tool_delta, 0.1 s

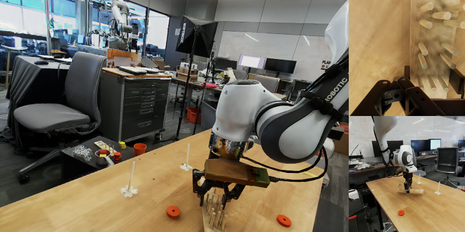R 159 382 440, -1 100 2, -100 -1 6, 54. Camera 419, 4 31 95, 99 -14 0

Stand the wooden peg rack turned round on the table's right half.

R466464491501502478460
